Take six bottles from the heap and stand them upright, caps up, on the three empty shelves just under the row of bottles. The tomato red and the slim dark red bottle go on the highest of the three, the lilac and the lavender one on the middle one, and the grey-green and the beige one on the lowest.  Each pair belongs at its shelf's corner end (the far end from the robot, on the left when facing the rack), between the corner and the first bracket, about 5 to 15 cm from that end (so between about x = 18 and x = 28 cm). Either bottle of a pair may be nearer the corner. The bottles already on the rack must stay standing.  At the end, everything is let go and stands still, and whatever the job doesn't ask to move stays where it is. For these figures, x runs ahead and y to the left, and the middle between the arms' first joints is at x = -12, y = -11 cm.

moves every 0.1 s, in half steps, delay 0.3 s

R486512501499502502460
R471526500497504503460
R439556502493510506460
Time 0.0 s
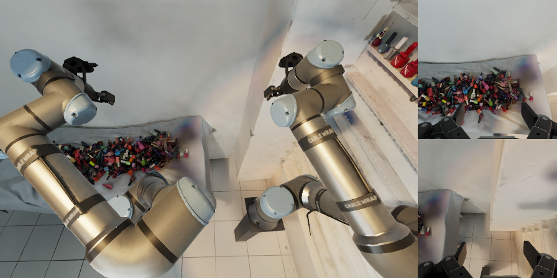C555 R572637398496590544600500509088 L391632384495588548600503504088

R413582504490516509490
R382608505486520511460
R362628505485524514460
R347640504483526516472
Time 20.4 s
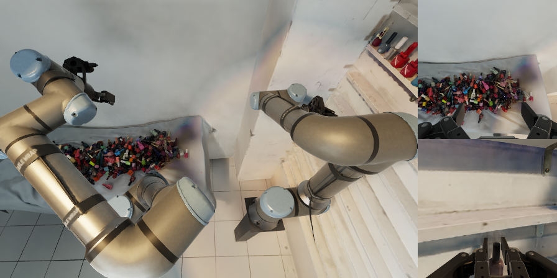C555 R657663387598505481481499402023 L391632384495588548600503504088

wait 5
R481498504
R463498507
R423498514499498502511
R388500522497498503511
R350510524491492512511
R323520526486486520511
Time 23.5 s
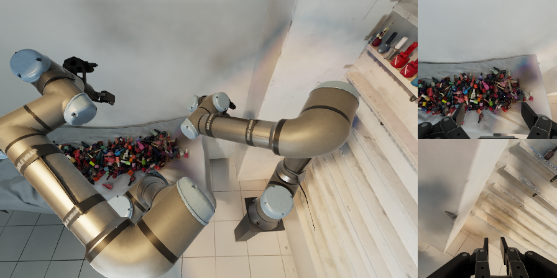C555 R537696399573568506547457423022 L391632384495588548600503504088

R300602505468470540500
R300602505468470540500
R300602505468470540500
R300602505468472540500
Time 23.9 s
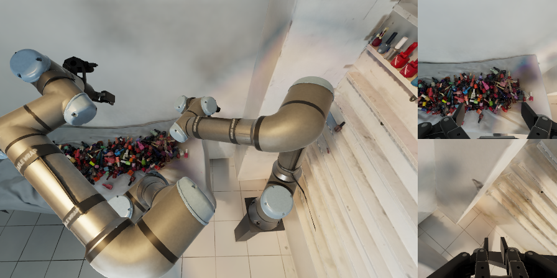C555 R513707400560580504562457435022 L391632384495588548600503504088

R298602504468472540500
R300602503469472542500
R300604505470472540500
R304606504470472540500
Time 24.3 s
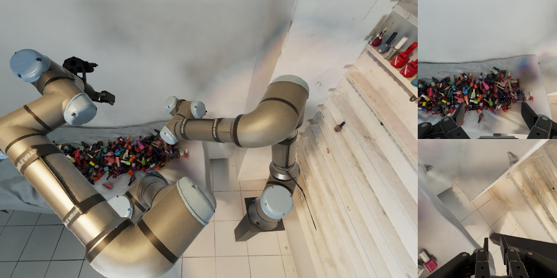C555 R490719401545589499576460449022 L391632384495588548600503504088

R313614508472474537500
R324622512473474535500
R349624514478478530500
R371622518481482525500
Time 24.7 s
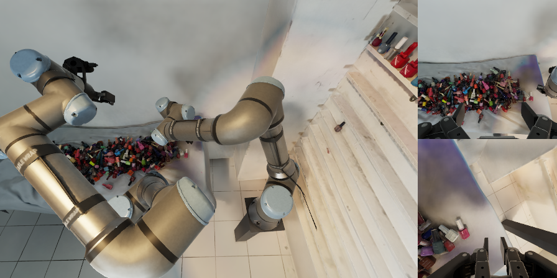C555 R466732402530595491587469463022 L391632384495588548600503504088

R403604516486488518500
R427586515489490513500
R453560509494494508500
R472538504497496505500
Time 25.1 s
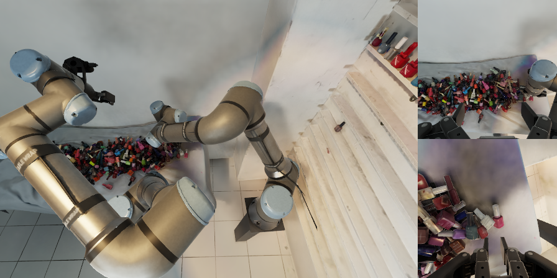C555 R448746404520597485593477473022 L391632384495588548600503504088

R484522502
R492512502
R496508501
R498506499
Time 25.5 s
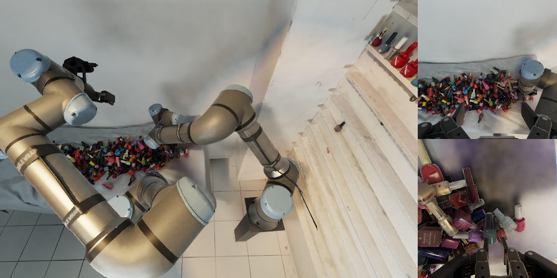C555 R443752405517597483595479476022 L391632384495588548600503504088

R500504498
hold
hold
hold
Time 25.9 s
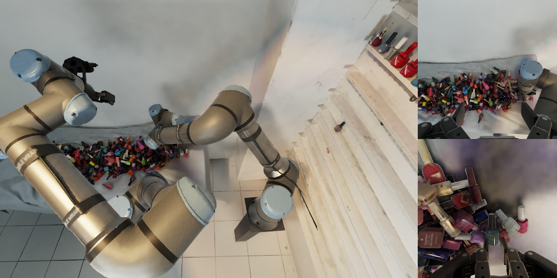C555 R442753405517597483595479476022 L391632384495588548600503504088

hold
R503506505
R507510511
R508514517
R509516522
R508518527
R508518527
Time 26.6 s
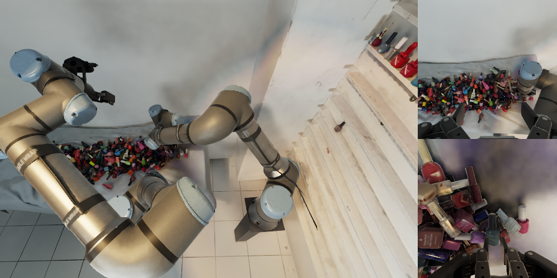C555 R443754405517597482595479476022 L391632384495588548600503504088

R511518528500502500500
R511518528
R510520526
R510520524
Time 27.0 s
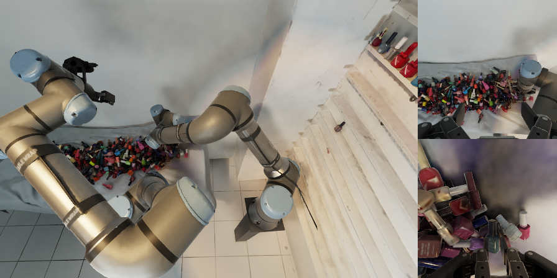C555 R444757408517597482595479476022 L391632384495588548600503504088

R507520521
R506520517
R505520511
R506520509
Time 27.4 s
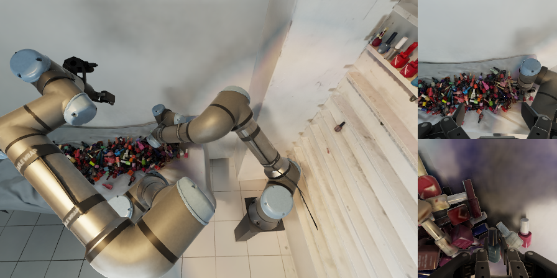C555 R445759410517597482595479476022 L391632384495588548600503504088

R505520505
R505520503
R506520501
R506518501
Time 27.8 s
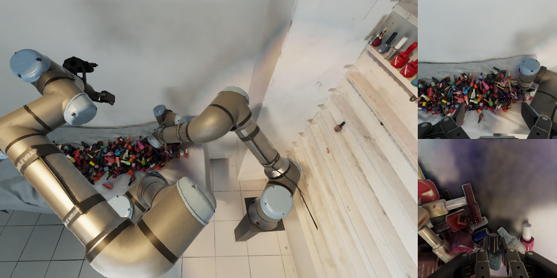C555 R445761411517597482595479476022 L391632384495588548600503504088

R504514501
R504512501
R502508501
R502506501
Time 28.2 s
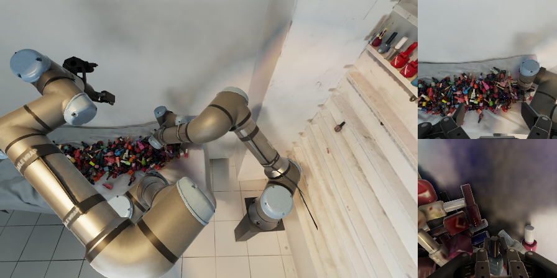C555 R446764411517597482595479476022 L391632384495588548600503504088

R502504501500500500478
R502502501500502500478
R502502501500502500478
hold
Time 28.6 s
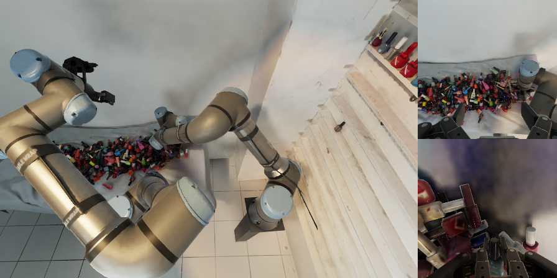C555 R446765411517597482595479476022 L391632384495588548600503504088

R502500501500500500486
R500500502500500500486
R500500502500500500486
hold
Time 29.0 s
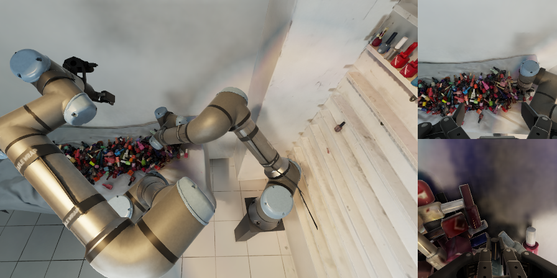C555 R446765411517597482595479475014 L391632384495588548600503504088

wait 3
R500492500
R500484500
R500482500
R500474500
R498470500
R498466500
R496464501
R496464501
R496470501
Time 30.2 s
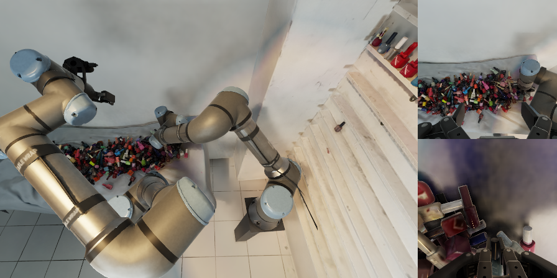C555 R447762411517597482595479475014 L391632384495588548600503504088

R496478501
R498484500
R498490500
R498492500
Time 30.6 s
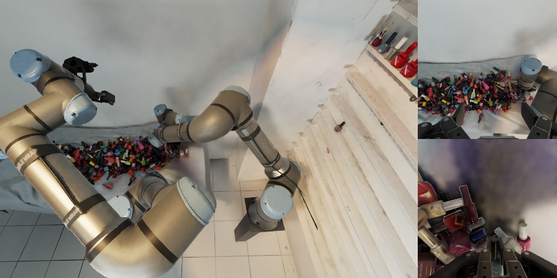C555 R446759411517597482595479475014 L391632384495588548600503504088

R498496500
hold
hold
hold
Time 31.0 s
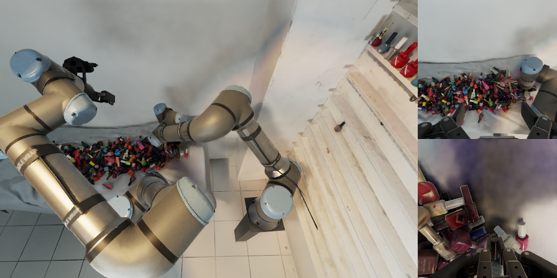C555 R446758411517597482595479475014 L391632384495588548600503504088

hold
R505486497
R511470493
R532438488503502495490
R554410485504504493490
R591392483511510485490
R621382480517514478490
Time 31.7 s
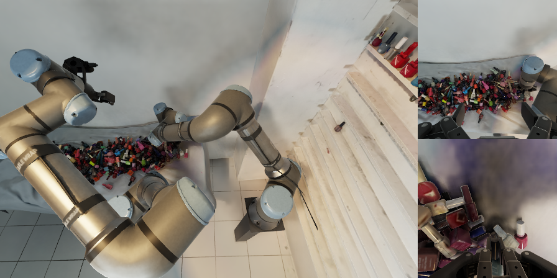C555 R447755411516597482595479475014 L391632384495588548600503504088

R649382480522520472490
R668382480527522467490
R678384481529524465490
R685386482530524462490
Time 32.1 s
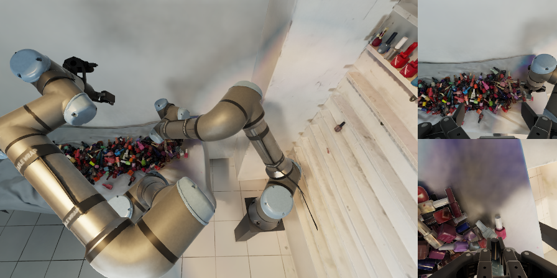C555 R458742409522597486592475470014 L391632384495588548600503504088

R687386482532526462490
R689388481532526462490
R689388481532526462490
R689388481532526462490
